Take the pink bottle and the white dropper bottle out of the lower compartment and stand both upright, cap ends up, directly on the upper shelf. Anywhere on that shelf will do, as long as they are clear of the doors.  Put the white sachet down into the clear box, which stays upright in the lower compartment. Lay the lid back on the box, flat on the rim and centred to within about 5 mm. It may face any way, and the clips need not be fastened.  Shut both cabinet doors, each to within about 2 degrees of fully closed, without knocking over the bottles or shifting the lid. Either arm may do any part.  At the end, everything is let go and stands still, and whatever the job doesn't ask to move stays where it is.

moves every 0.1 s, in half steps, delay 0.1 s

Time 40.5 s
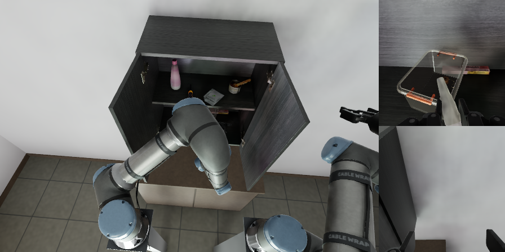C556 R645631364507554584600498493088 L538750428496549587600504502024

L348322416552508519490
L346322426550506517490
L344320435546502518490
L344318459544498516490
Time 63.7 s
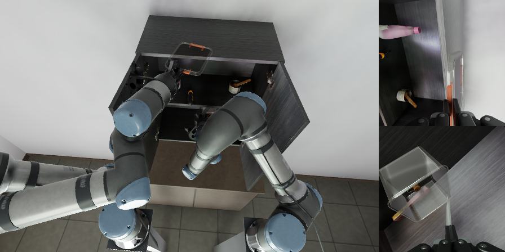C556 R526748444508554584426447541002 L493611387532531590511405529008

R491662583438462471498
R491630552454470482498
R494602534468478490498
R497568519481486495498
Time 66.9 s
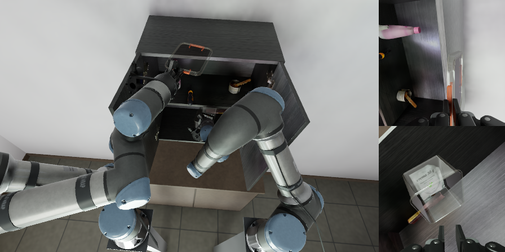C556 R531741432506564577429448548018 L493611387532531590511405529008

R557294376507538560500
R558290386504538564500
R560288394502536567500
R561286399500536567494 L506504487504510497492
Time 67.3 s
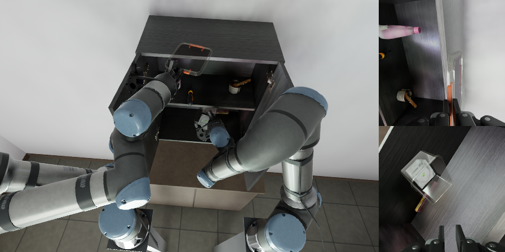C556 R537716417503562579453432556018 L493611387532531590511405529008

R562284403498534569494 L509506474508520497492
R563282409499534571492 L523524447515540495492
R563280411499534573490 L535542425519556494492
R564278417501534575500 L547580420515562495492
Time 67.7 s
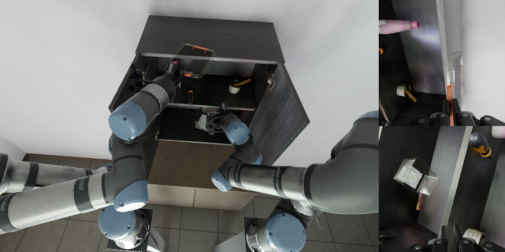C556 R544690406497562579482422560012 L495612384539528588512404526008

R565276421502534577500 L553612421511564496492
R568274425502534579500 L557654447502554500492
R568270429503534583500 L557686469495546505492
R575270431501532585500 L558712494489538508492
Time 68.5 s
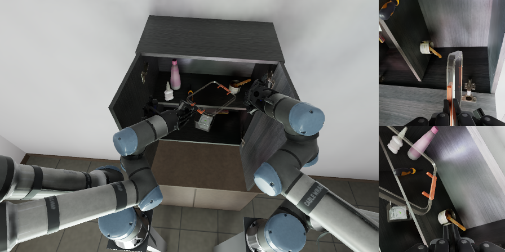C556 R561636389479553582551434556008 L509651377570529565522404520008

R627330438500520600492 L536728528489518508492
R640368440500516591500 L529730527491514506492
R650398440501514583500 L527732526491510506492
R656438441498510567500 L523734536491504506492
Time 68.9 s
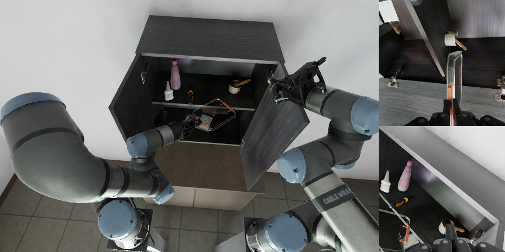C556 R576616382466543584577462551001 L514679380573535558527406522008

R660470440496506556500 L521736547493496505493
R643512439494500544500 L520726576496484503493
R627544438492496536500 L520718600502474500493
R589584439491490528500 L517706629508462497493
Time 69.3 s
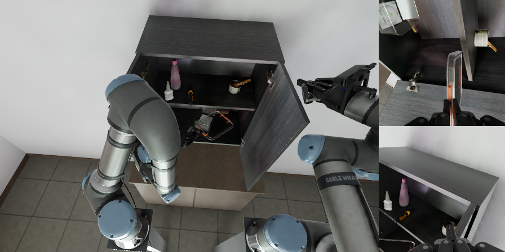C556 R594612376458535584585484549000 L518706387572538558528407525008

R556618437488484525500 L517694647511454494493
R526620444489484520500 L515686662511450494493
R508612452491486516500 L515678670511446494493
R500578467494490511500 L516672678511446494493
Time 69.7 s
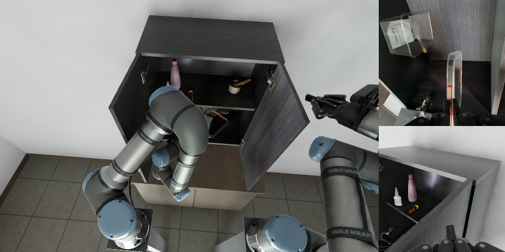C556 R602624369450534580584495554000 L520730404561534571522406526008

R496550478495494507500 L517668682513446496493
R498526488 L516658678513454494493
R499512494 L515648672513458494493
R499506496 L514620646511470494493
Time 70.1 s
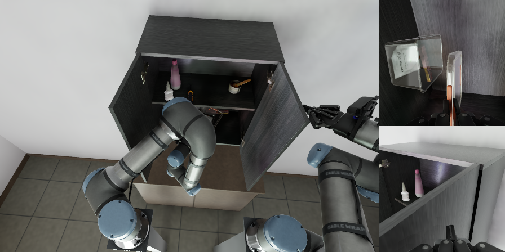C556 R602632366447534577582500557000 L523750426545529584514404525008

L512598622509476494493
L509566582507486495493
L505540550504492497493
L501522526
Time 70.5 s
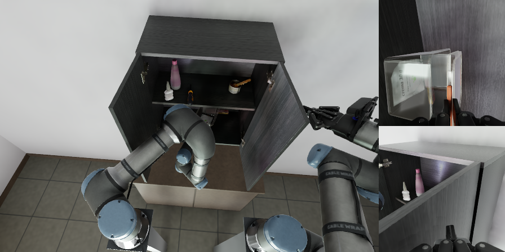C556 R602633365446535577582500557000 L524762441537524590509403522008

L500512512
L499506506
L499504504
hold
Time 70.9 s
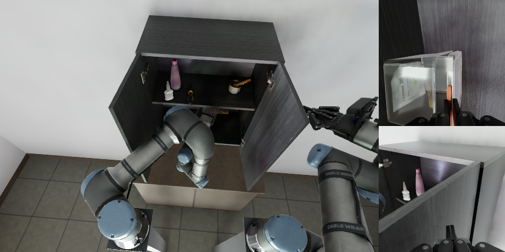C556 R602633365446535577582500557000 L525764443536524590509403522008

hold
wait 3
L502510500502500500493
L502520502504500499493
L503526504
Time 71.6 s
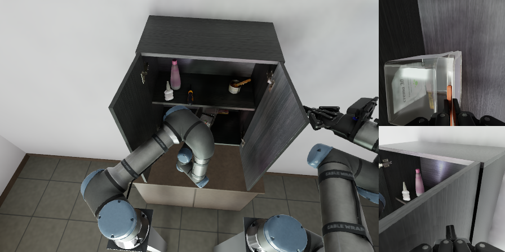C556 R602633365446535577582500557000 L524765444535524590509403522008

L503528504
L502526502
L502524502
L500516500
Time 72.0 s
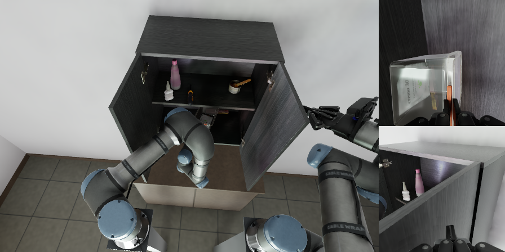C556 R602633365446534577582500557000 L525768444535522591508403521008

L500510500
L500506500
hold
hold
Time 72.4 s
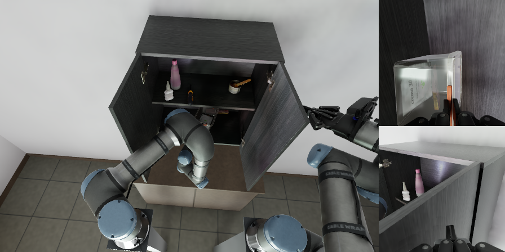C556 R602633365446534577582500557000 L525770444536522591508402521008

hold
hold
L500500500500500500516
L500500500500500500516
L500500498500500500516
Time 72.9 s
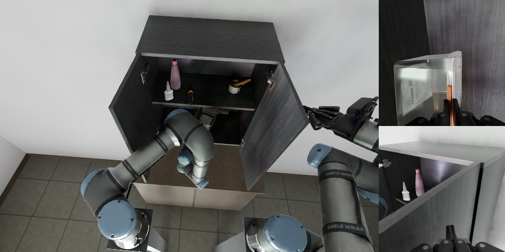C556 R602633365446534577582500557000 L525770444536522591508402520008

L500500498500500500516
L500500500500500500514
hold
hold
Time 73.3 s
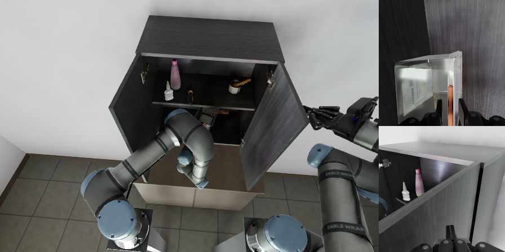C556 R602633365446534577582500557000 L525770444535522591508402520024

L492496481
L485492462
L472470434501500508500
L462450413503502518500
L452404405506506533500
L446366402506508546500
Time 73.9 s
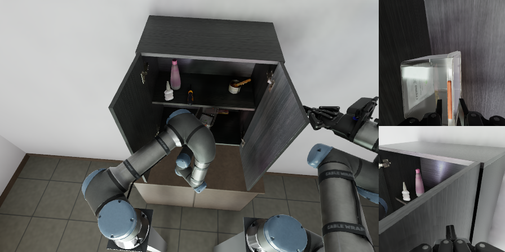C556 R602633365446534577582500557000 L522768437535523591511403520024

L441330409508510555500
L438306416509512559500
L436290426511514561500
L437282432513516563500
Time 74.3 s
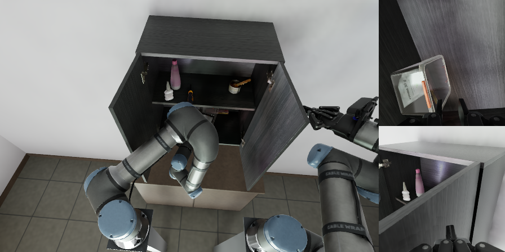C556 R602633365446534577582500557000 L515749426533527590533407516024

L436278438515516560500
L437276442515516560500
L435274447517516558494
L436274451517516558494
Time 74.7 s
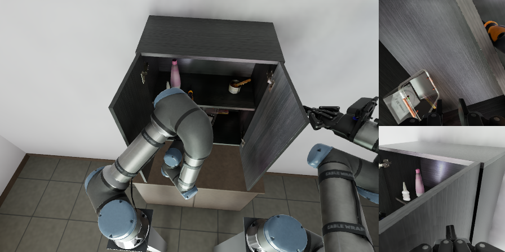C556 R602633365446534577582500557000 L508723419532531590556418508024

L435274453518518556491
L435274455518518556491
L433276455518518556491
L433278455518518554495
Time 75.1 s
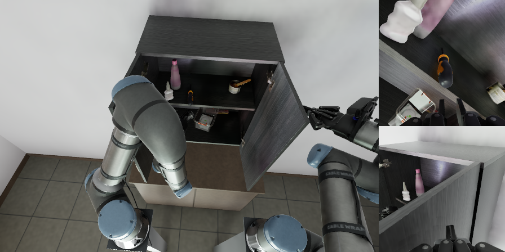C556 R602633365446534577582500557000 L501695413531531590574433498018

L433288457514518552494
L435296457511518549500
L435300457509518549495
L435302457509518547500
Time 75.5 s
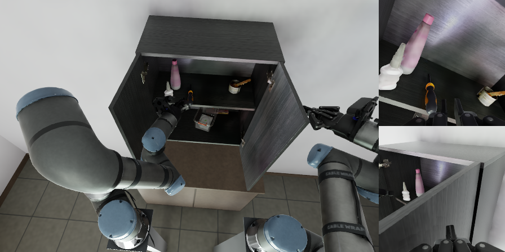C556 R602633365446534577582500557000 L494669408531533589587452488013

L431298458507520548494
L425292457507520550495
L413290455507522550493
L402290453507526548494
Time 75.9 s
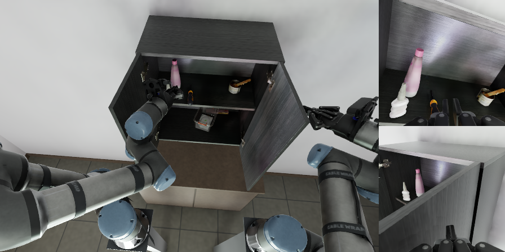C556 R602633365446534577582500557000 L486645404531536588593471480009

L381302450508528543494
L363316450509530539500
L347350451514530530500
L338382450516530521500
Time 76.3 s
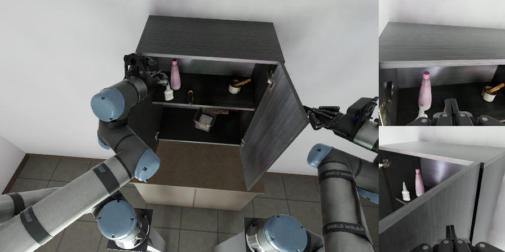C556 R602633365446534577582500557000 L473622399533540586594489468003

L337418452517528515500
L339446452516526509500
L345474451514526508498
L351498450511526506498
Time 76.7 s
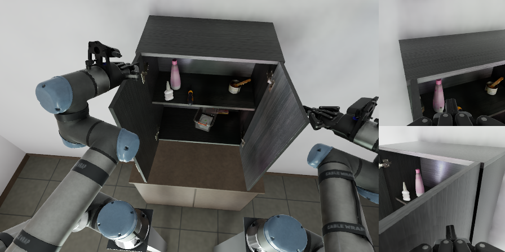C556 R602633365446534577582500557000 L453611393541538583590498457002

L370528446507528503498
L388554443504532501498
L419588437504534497498
L447618432501538496498
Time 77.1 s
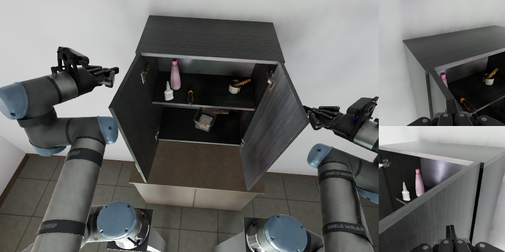C556 R602633365446534577582500557000 L438614388549536579584502446002

L472616438501534494498
L490606443501528494498
L497576460501520494498
L501548473501512496498
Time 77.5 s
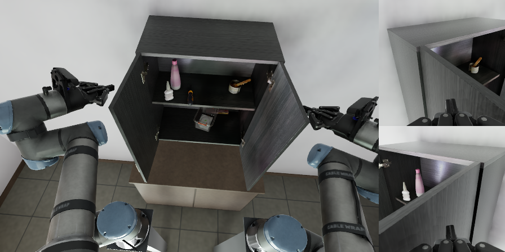C556 R602633365446534577582500557000 L433628380561535571576501435002

L501526486500506498498
L501512494
L499504496
hold
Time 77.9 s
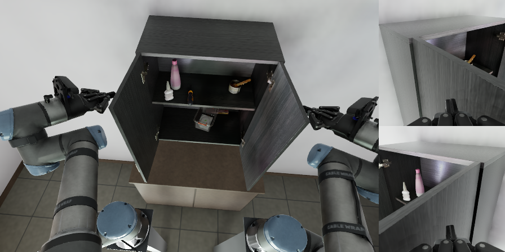C556 R602633365446534577582500557000 L433632378564534569573500432002

hold
hold
hold
hold
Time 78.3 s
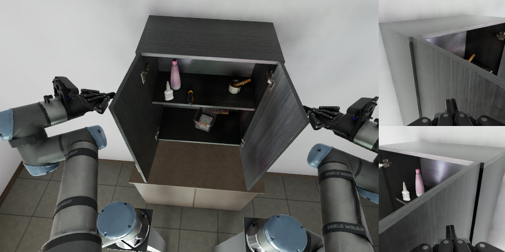C556 R602633365446534577582500557000 L433632378564535568573500432002

R480498502 L520498496
R462498501 L540498495
R435498500500504500500 L563498491502498500498
R416498499 L583498489502494500498
R395498503502510500500 L606498491502490500498
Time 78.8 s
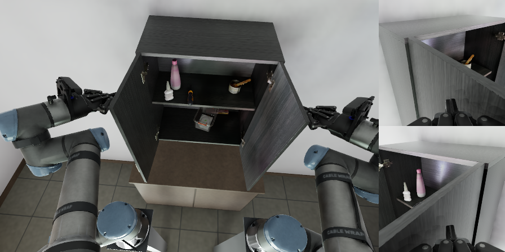C556 R598633365447535577582500557000 L437632377564535569573500432002

R377498508502512500500 L623498494500488500498
R371498517502516502500 L633498502500486500498
R369496526502516502500 L636498510502484498498
R369496540502518502500 L638498524502482498498
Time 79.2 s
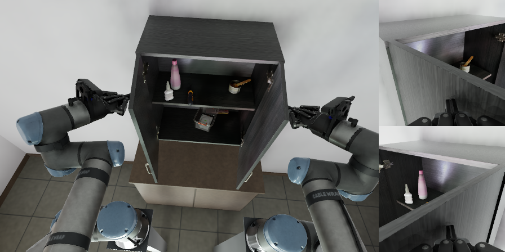C556 R584633367450535579585499553000 L451632377560535571576500435002

R369494552502518502500 L638496534502482498498
R370494570500518502500 L640496552502482498498
R371496582500518502500 L640496564502482498498
R377496597500518502500 L635496581502480498498
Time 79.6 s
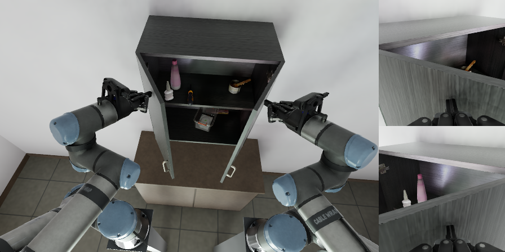C556 R568633373456535583588499547000 L468632381555535576581500441002

R384496611502520502500 L631496594502480498498
R397496625502520502500 L619496608502480498498
R409496635502520502500 L611496620502480500498
R427498635500518502500 L594498623500482500498
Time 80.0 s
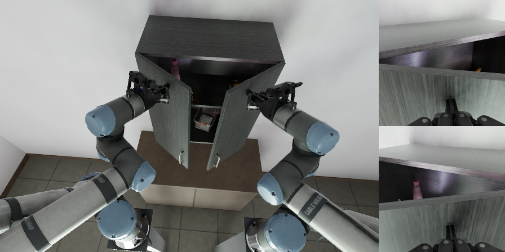C556 R555632386463535586592500539000 L483632392549535580585500448002

R441498633500518502500 L577500624500482500498
R459500619500516500500 L559500611500484500498
R473500607500514500500 L545500600500486500498
R483500586500512500500 L530500584500488498498
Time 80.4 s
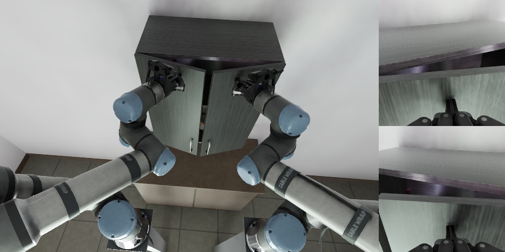C556 R547632402469534589595500533000 L493632406543535584589500454002

R491500571500510500500 L521500569500492498498
R495498550500506500500 L513500548500494498498
R497498531 L508500531
R499498518 L505500517
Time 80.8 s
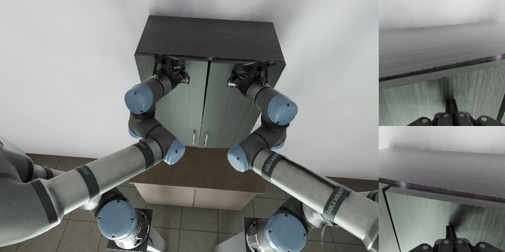C556 R545633411473535590596500529000 L495632415539535585591500458002

R499498508 L504500509
R499498504 L503500506
hold
hold
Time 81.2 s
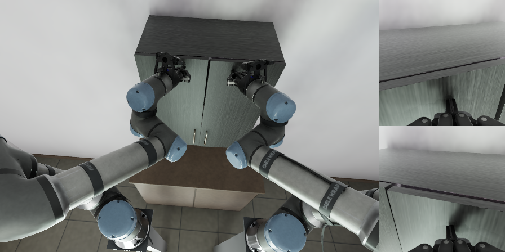C556 R545633412474535590596500528000 L496632416539535585591500459002

hold
hold
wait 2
R499498482500500500518 L498498480500500502516
R497496462500500500518 L497496460500500502516
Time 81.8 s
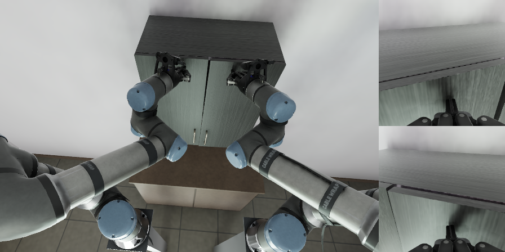C556 R545632412474534590596500528000 L496632417539534585591499459002

R497496440500500500537 L495496440500500502535
R496496423500500500536 L492496424500500500535
R496496420500500500538 L494496420500500500540
R495496418500500500534 L493496418500500500534
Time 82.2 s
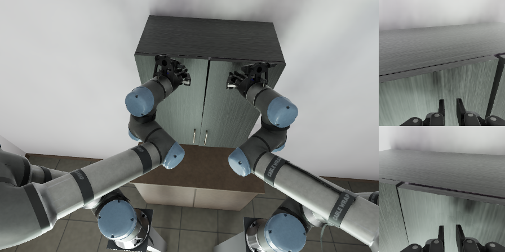C556 R545631406474534590596500528026 L496631410539534586591500459022

R497498438500500500519 L495498438500500500526
R498500458500500500516 L494498458500500500516
R500502476 L496500476500500500509
R502504487 L498502488
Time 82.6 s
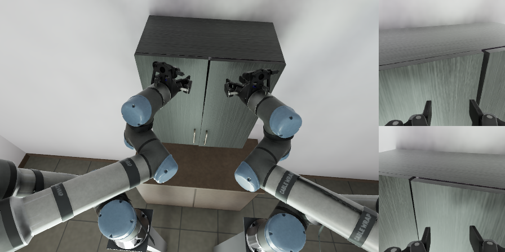C556 R544631399473534590596500528053 L495630402539534586591500459051

R501504494 L499502494
R502504498
hold
hold
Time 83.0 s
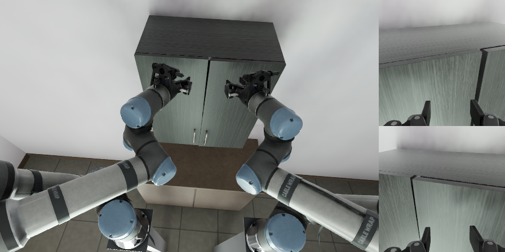C556 R544631397473534590596500528053 L495631401539534586591500459053

hold
hold
hold
hold
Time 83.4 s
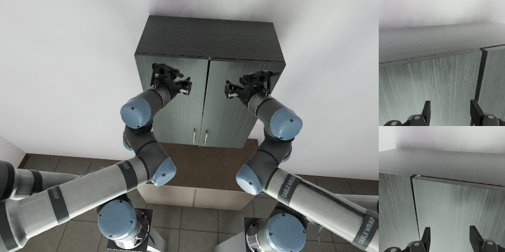C556 R544631397473534590596500528053 L495631401539534586591500459053

hold
hold
hold
hold
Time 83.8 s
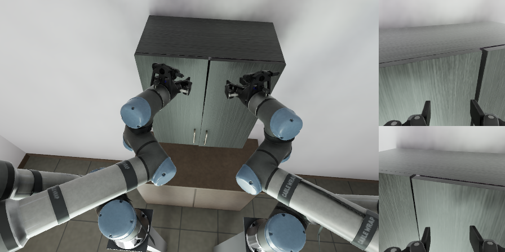C556 R544631397474534590596500528053 L495631401539534586591500459053

hold
hold
hold
hold
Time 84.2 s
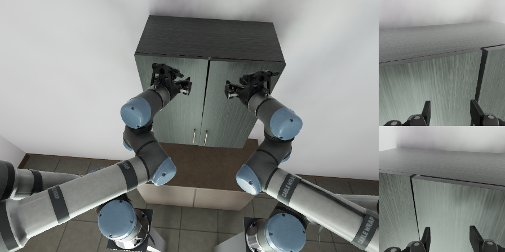C556 R544631398474534590596500528053 L495631401539534586591500459053

done
